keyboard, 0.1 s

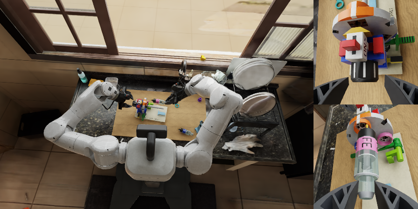R 79 1040 565, -78 61 -17, 16 44 88, 19. L -160 1055 577, 52 85 14, -17 26 -95, 54. Camera 1209, 1 88 47, 100 -1 0

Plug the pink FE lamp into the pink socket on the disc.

R> f15 w2 k1 x19
